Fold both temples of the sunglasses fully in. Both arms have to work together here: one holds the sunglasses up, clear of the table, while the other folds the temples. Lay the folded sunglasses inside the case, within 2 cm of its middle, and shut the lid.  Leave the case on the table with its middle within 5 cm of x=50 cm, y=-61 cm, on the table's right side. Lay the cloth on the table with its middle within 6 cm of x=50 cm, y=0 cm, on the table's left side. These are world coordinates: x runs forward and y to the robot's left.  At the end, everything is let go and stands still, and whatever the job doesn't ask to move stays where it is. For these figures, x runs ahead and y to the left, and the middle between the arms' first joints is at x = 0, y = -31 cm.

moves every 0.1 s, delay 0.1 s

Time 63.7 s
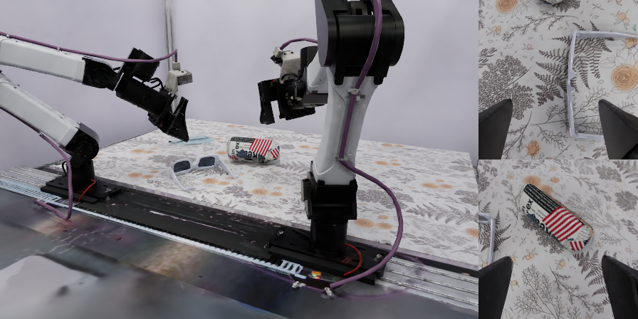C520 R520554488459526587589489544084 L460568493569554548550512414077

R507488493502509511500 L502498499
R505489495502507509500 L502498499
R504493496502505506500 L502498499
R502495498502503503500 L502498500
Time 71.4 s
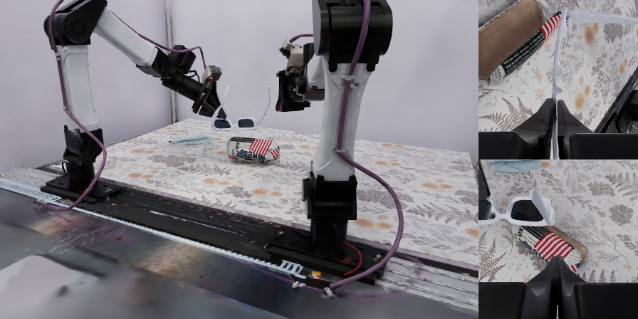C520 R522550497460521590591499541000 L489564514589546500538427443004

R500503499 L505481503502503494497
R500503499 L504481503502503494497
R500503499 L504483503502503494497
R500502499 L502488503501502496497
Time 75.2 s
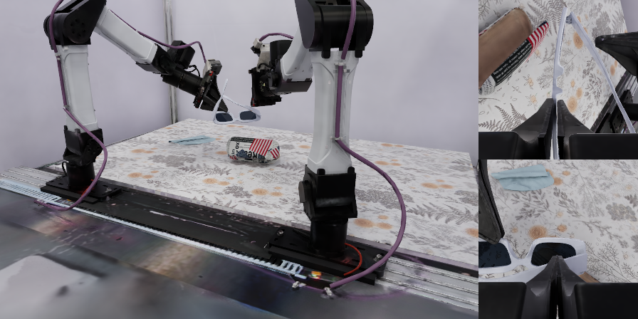C520 R505551514460523589591498541000 L490559515591541498533426441004

R489526511
R491525511
R492517509
R494510506
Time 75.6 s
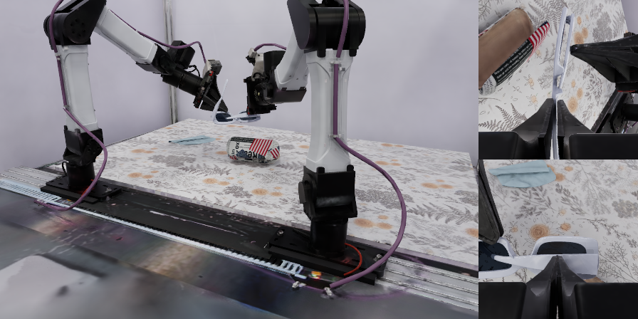C520 R502557516461523589591498541000 L490559516591542499533426442004

R497502490 L501497498
R500496476 L501497498
R500496475 L501497498
R491488471 L501497499
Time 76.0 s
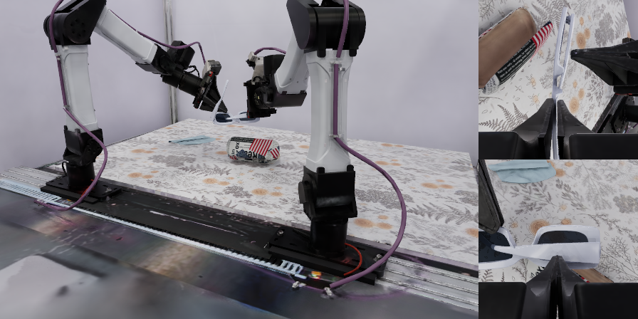C520 R503559514461523589592499540000 L490560516591542500534426442004

R482485470 L501498500
R476493462 L501498501
R469497464 L501498501
R467497471 L501499502
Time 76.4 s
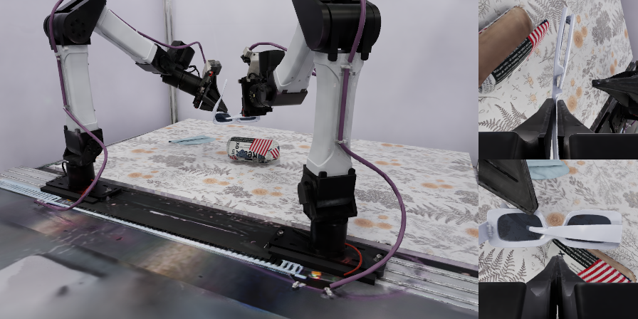C520 R498555502460522589591498542000 L490559515591541498533425442004

R465497477 L501499502
R463499483499503500500 L501499502
R463498488499504500500 L501498502
R471496495500505500500 L501499502
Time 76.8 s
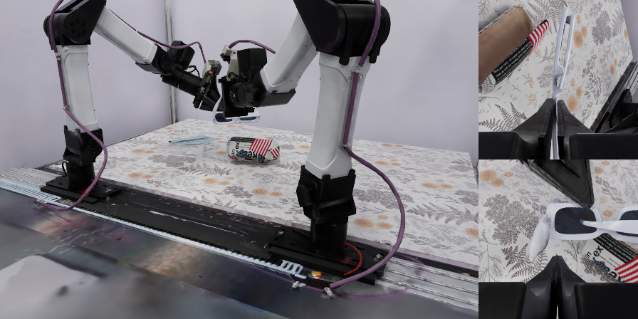C520 R485553493457522588590498544000 L490559515591541498533425442004

R475488509501505500500 L501499502
R477481524501505500500 L501499502
R485479530501504501500 L501499502
R493483528501503500500
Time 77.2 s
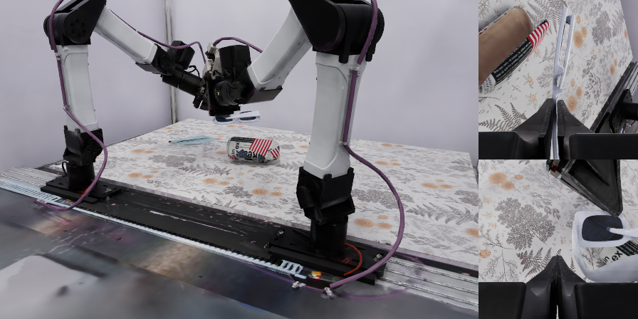C520 R477551494459522589591497542000 L490559515591541498533425442004

R510491522
R522496522
R530501526
R529503526
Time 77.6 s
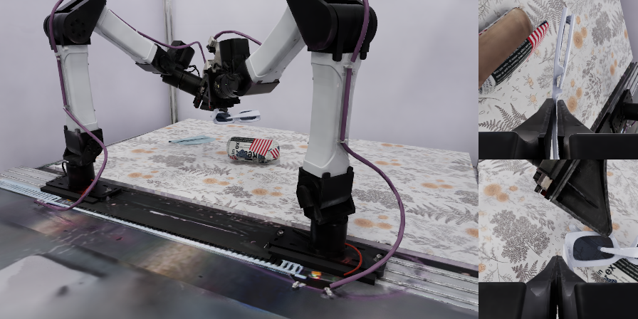C520 R480549500461522589592498540000 L490559515591541498532426441004

R515503519
R507507518502497499500
R502508518503497499500
R502507518503497499500
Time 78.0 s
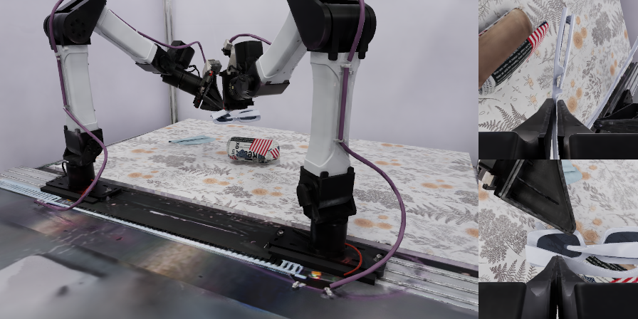C520 R487552504463524590592500538000 L490559515591541498532426441004

R502507517504498499500
R501505515504498499500
R499503514505498499500
R499504513504499499500
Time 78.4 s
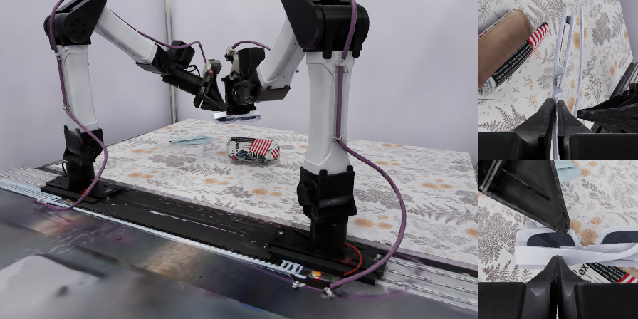C520 R489555507462525589592500539000 L490559516591541498532426441004

R499503512504499499500
R499504511504499499500
R499505511503499499500
R499505511503499499500
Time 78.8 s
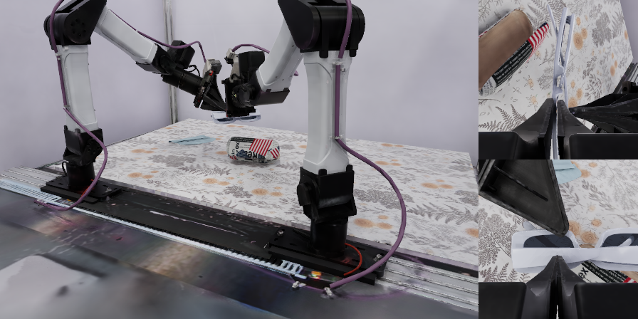C520 R488557508462524589592500539000 L490559516591541499532426441004

R500504509503499499500
R499503508503499498500 L500499498
R499502507503499498500 L500498497
R499502507502499498500 L500498497
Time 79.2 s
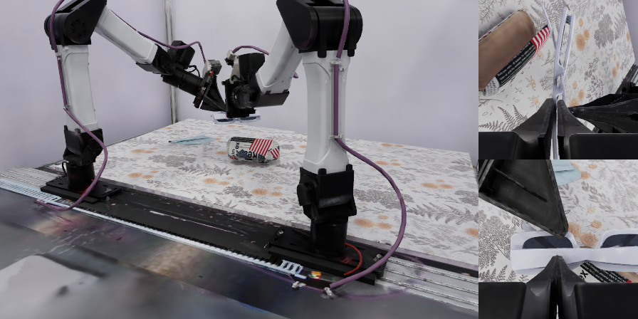C520 R488557509462523589592500539000 L490559516591542500534426441004

R500503507 L500499497
R500503506 L500498497
R500502505 L500498496
R500501503 L501498495
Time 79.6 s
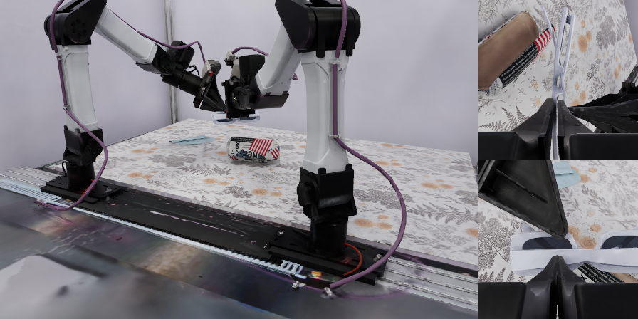C520 R488557510461521589591499540000 L490560517591542501535427441004

R500501502 L501497494
L501497494
L501497494
R500502500 L501497494
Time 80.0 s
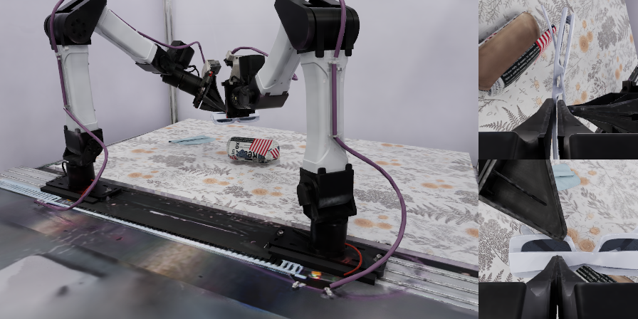C520 R488557511461521589591498541000 L490560517591542501535427441004

R500503499 L501497494
R500503499 L501497494
R500503499 L501497494
R500502499 L501497494
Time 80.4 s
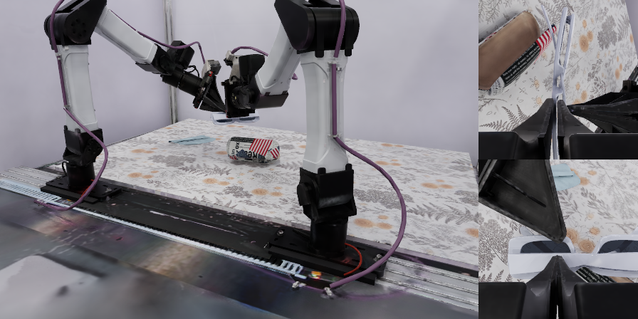C520 R488557511461521589591498541000 L490560517591542501535427441004

R500502499 L501497495
R505493488498499499500 L501497495
R511484478498498499500 L501497495
R511484477498498499500 L501497495
R512490478495494495500
R509500481492489491500 L498502510503495502497
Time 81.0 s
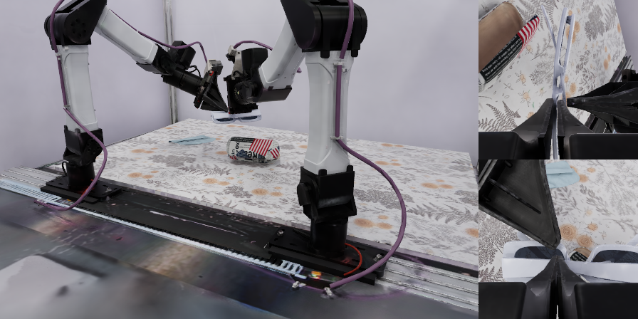C520 R490554508460524589591498541000 L491558512592539492528423442004

R506508481488484487500 L498507530507499503497
R504505482487481486500 L499510542509507503497
R502504480486479485500 L502512551511515503497
R500503479486478486500 L500523550510520504497
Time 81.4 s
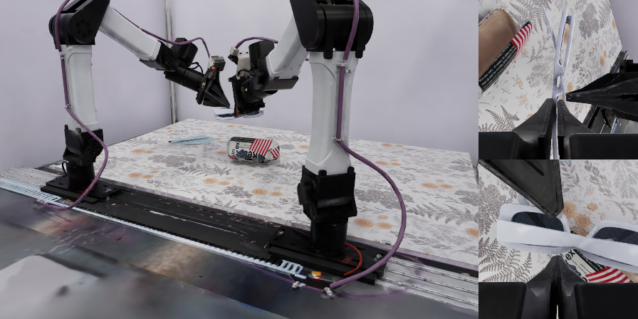C520 R493557506456537582587494550000 L492556514592538489524424440004

R500503479487478486500 L496533540508523507497
R501507480486478486500 L494535533506526507497
R502513479485478485500 L495537527506527507497
R503515479484478485500 L494541522506527507497
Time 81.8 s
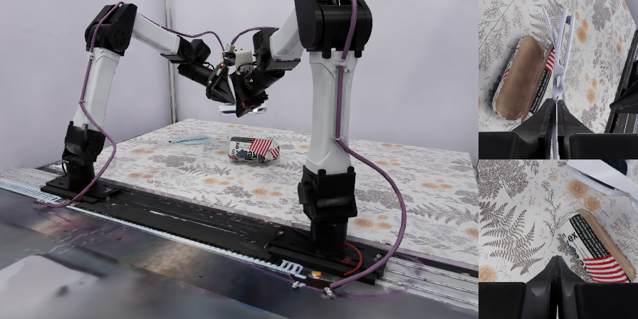C520 R495558502448555565573490567000 L497556534588539473508432427004

R502513479486480487500 L495549507504523507497
R502508480488483490500 L494552495502519508497
R501506481491486492500 L494549487500515508497
R500503484493488495500 L497540489501513506497
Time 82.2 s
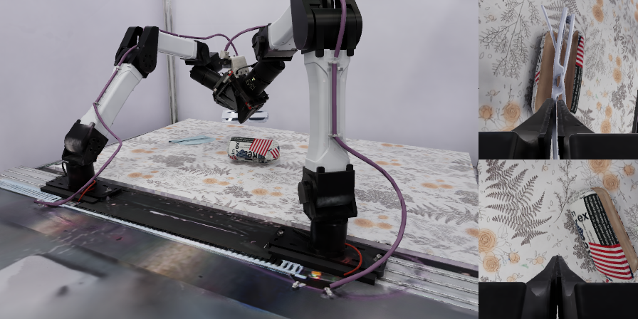C520 R496562498447570548560492579000 L500564541581542459493438421004

R500500488495491496500 L500534491502511505497
R499498491497492498500 L498531492501508505497
R500499491495491496500 L494528493499505506497
R500500491493488495500 L492524495498503506497
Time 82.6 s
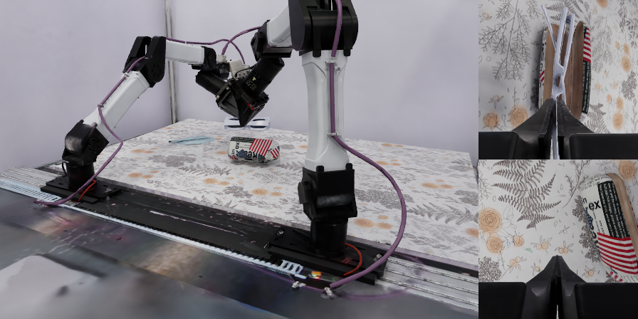C520 R497564495448576540554493584000 L502569540577543454485441420004

R501500491492487494500 L492522497498502506497
R501503487491486493500 L493522497498502506497
R503504483490486492500 L493522497498502506497
R503503482490486492500 L493523497497501507497
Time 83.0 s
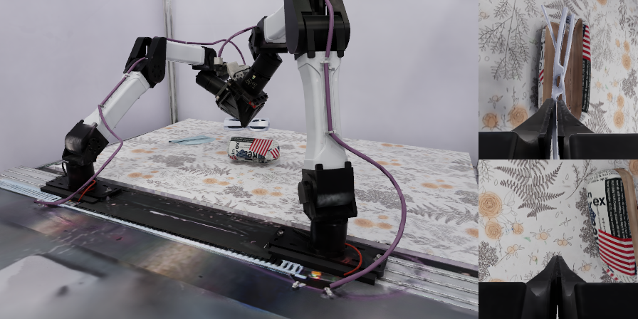C520 R498565495450582530546495589000 L502569540577544453484442420004

R501501485492489495500 L493521498497501506497
R500500486495493497500 L494515499499500505497
R499499488497496499500 L495508500501500504497
R498497491 L497502502
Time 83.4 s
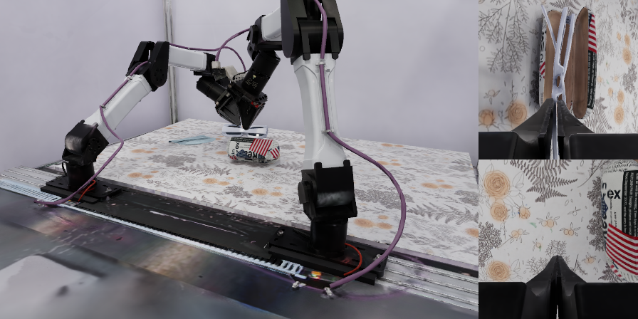C520 R499567492453587518537500593000 L501574538574545450485438423004

R497496494 L498500501
R497496495 L499499501
R497496496 L499498501
R497496497 L500497500
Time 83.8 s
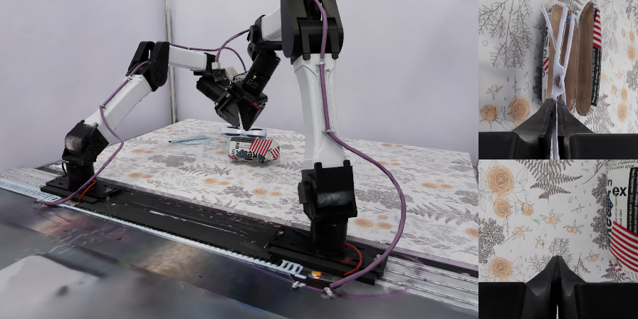C520 R500567491454587516536501593000 L500575539573547451486439422004

R497496497 L500497500
R498496498 L500497500
R499496498 L500497500
R499496498 L500497500
R499496498 L500497500
R499497498 L500497500
R499499498 L500497500
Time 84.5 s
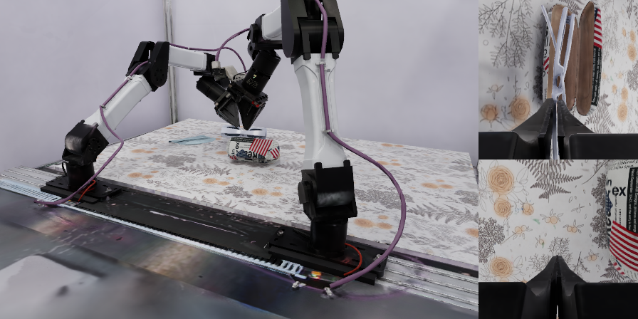C520 R500566490454587517535501593000 L500575539573547451486439422004

R499501498 L500497500
R499503499 L500497500
R500503499 L500497500
R500503500 L500496501
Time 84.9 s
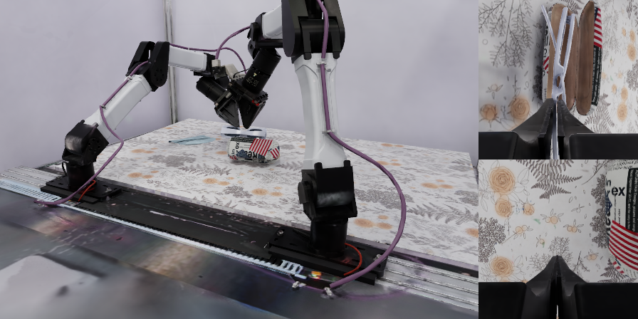C520 R500565490453587518535500594000 L500576539573547450487439422004

R500502500 L501496501
L501495501
L501495501
L501496501
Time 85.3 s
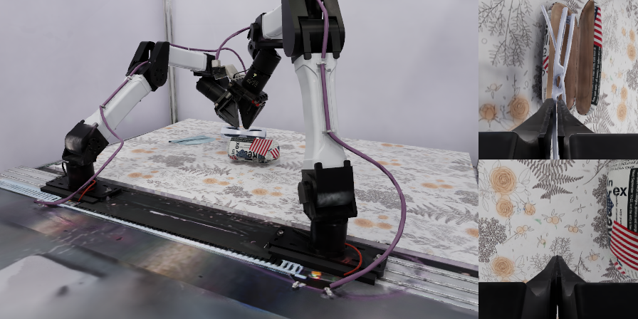C520 R500565490453587517535501594000 L500576539573547450487439422004

L501497501
hold
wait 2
R500510500500500500540 L512505492
R501518500500499500540 L524509483499499500497
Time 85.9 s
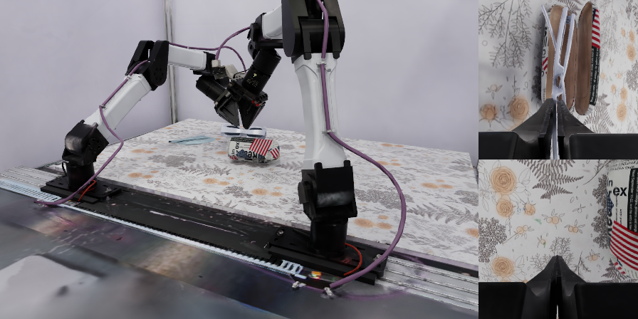C520 R500565490453587517535501594003 L500575539573547451486439422004

R501518500500499500540 L523509483
R501519503501499500540 L525511479
R500518506503499500540 L522512482
R500516506503499500530 L514512488
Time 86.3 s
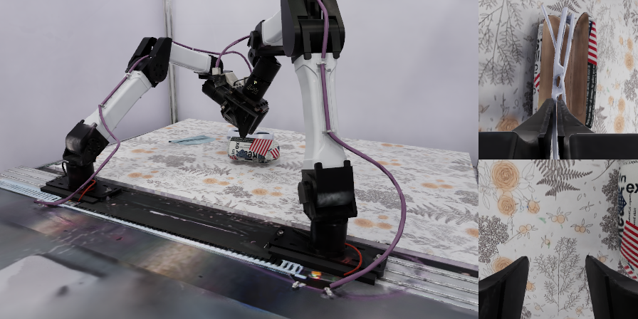C520 R500570488453587514535503594054 L505577534573547450487438423004

R500518505503499500507 L508514490
R500516507503499500500 L505514492
R500517507503499500500 L501516490
R500514506 L502512493
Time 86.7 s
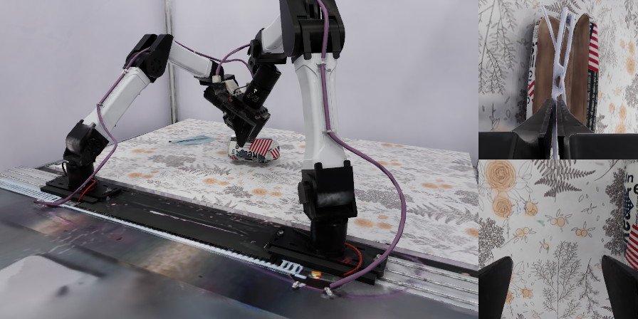C520 R500575488453587514534503594083 L507581529573546450488437423004

R500514506 L504510495
R500514505 L504509495
R500515505 L502509494
R501515505 L501510493
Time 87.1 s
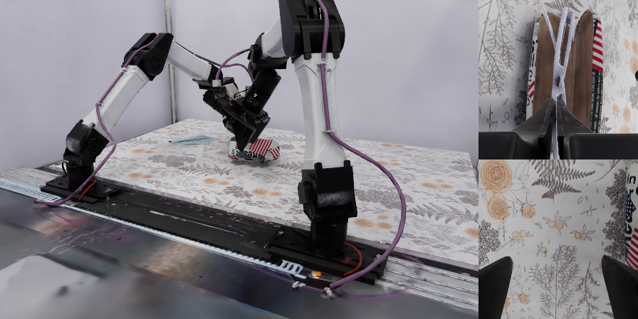C520 R500578488453587515534502594083 L507584528574546451487438423004

R501516505 L501509493
R501516504 L501509494
R501514504 L502507495
R501512504 L502506497
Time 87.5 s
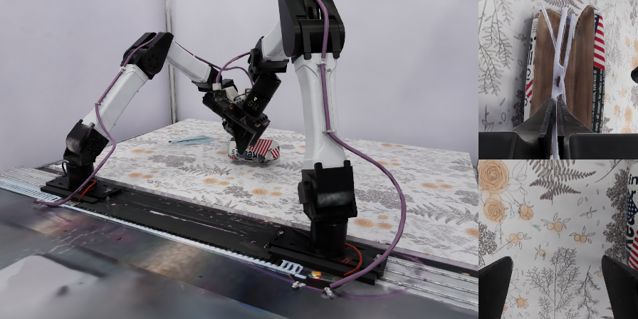C520 R500580488453587516534501594083 L507585526574546451487438423004

R501509504 L502505497
R501509504 L501505497
R501509503 L501505496
R501509502 L500505496
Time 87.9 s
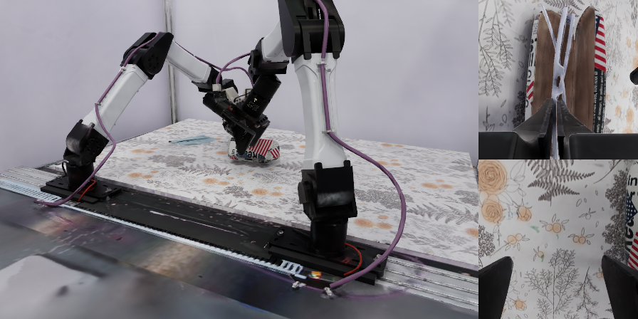C520 R500580489453587516534500594083 L507585526574545451487438422004

R501507501 L500505497
R501503501 L500503498
hold
R501499501
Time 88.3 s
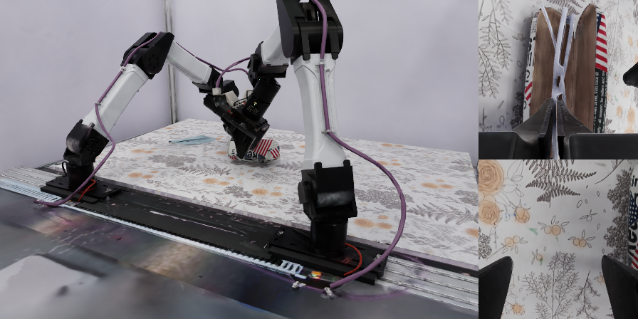C520 R500583489453587516533501594083 L507586525574547451487439422004

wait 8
L501501499
L501502498
L501505496
L500506494
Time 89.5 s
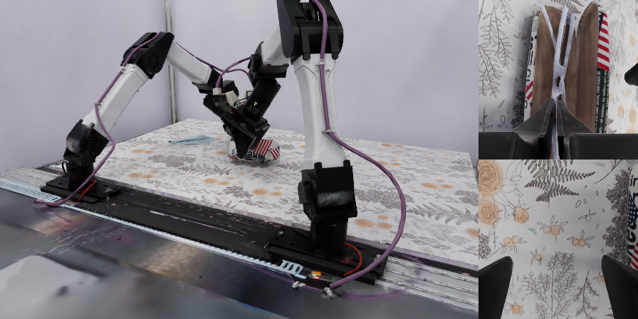C520 R500583489453587516533501594083 L507587525574547451487439422004

L501504495
L501503496
L502503497
L501503498
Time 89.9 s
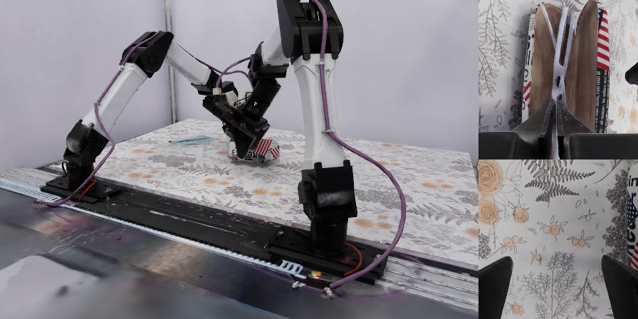C520 R500583489453587516533501594083 L507588524574547452487439422004

L501503498
L501503498
L501503498
L501503498
L501502499
L501502499
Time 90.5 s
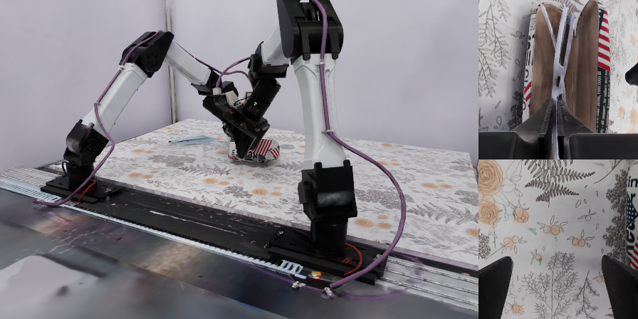C520 R500583489453587516533501594083 L507588524574547452487439422004

L500502499
L500502499
L500502499
L500502499
L500502499
L500502499
L500502499
L500502499
L500502499
hold
L500502499
hold
hold
hold
hold
hold
L501501500
L501499501
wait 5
L500500503
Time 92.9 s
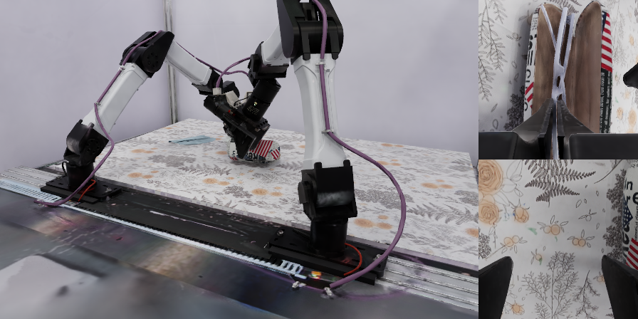C520 R500583489453587516533501594083 L508588523573547451487439422004

L499500504
L499500504
L499500504
L499500504
L499500504
L500500503
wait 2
L500499502500500499514
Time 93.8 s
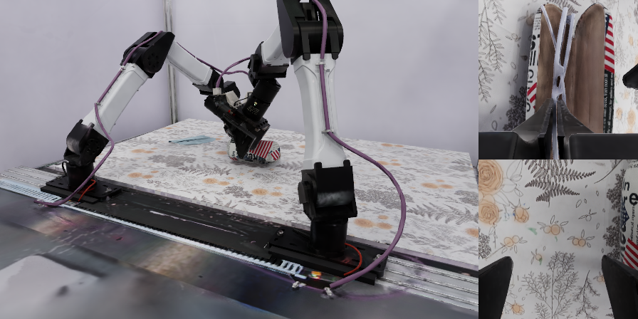C520 R500583489453587516533501594083 L508588523573547451487439422004

L500497504500500499508
L502493508500500499507
L502488511
L499483514
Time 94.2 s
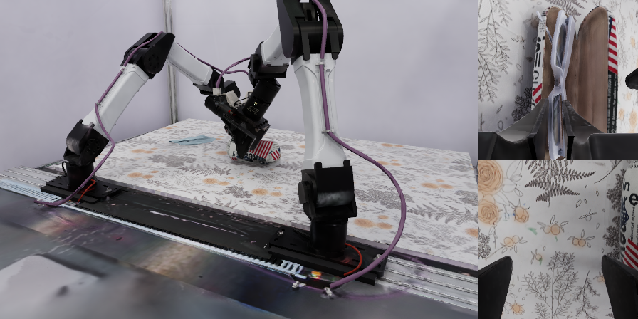C520 R500583489453587516533501594083 L508587524573547451487439422013

L495481516
L488482517
L484486514497501501500
L482489509496502502500
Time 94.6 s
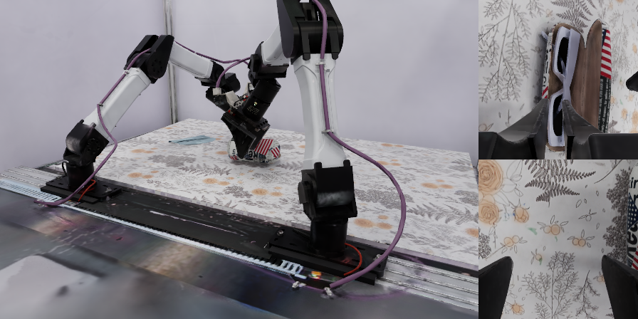C520 R500583489453587516533501594083 L509581533575548454487442420012

L484491504495502502500
L488492501496503501500
L490493497496503500500
L491493496496502500500
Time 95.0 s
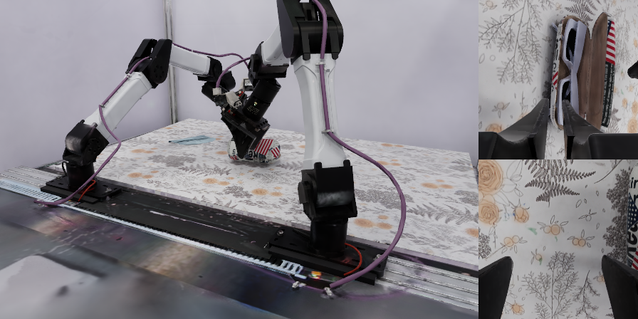C520 R500583489453587516533501594083 L505579538574549454489441420012

L492493497496502499500
L493492499496502499500
L494492501497502499500
L494493499497502499500
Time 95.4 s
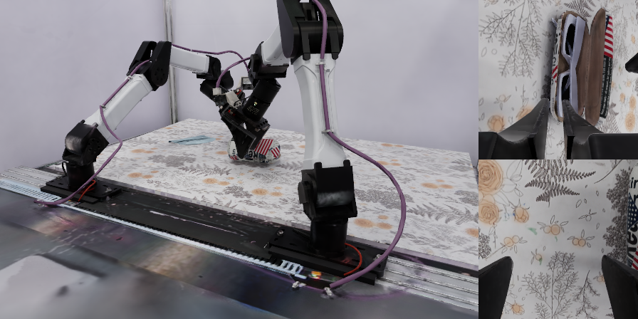C520 R500583489453587516533501594083 L503578540574549453489441420012

L495495495496502499500
L496496492496502499500
L498496492497502499500
L499496493497501499500
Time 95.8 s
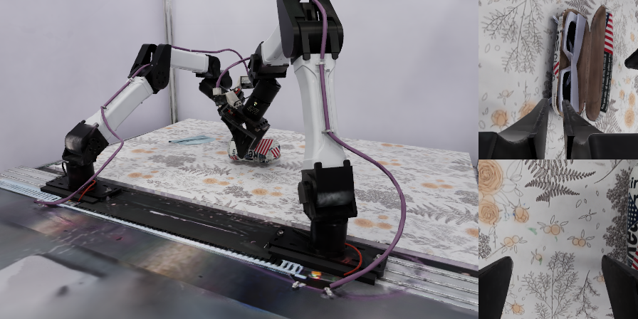C520 R500583489453587516533501594083 L502577541573549453488440421012

L499496494497501498500
L500496495
L499497495
L499498496
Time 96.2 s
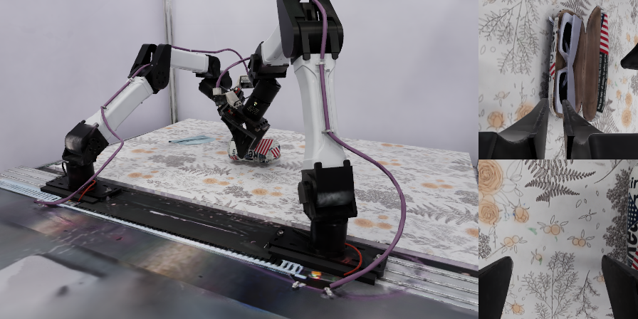C520 R500583489453587516533501594083 L502577540574547451487439422012

L499500497
L499498499
L500497500
L500496501
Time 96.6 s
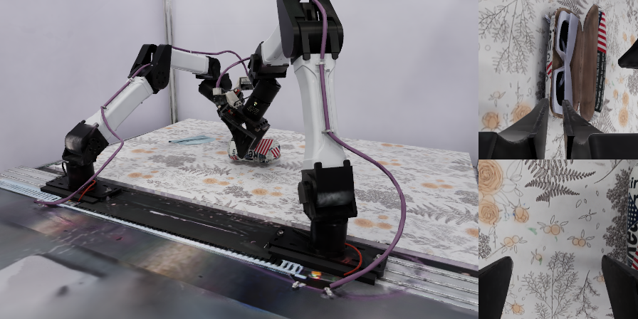C520 R500583489453587516533501594083 L502578539574546450487437423012

L500496501
L500496501
L500496501
L500496501
L500496501
L500496501
L500496501
L500496501
L500497501
L500497501
L500497501
L500497501
L500498500
hold
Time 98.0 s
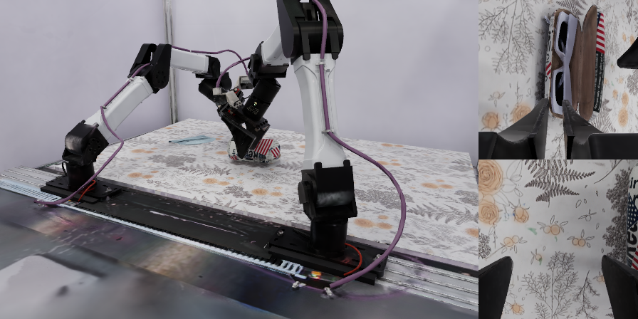C520 R500583489453587516533501594083 L502577539574546450487438423012

hold
hold
L500503500
L500503500
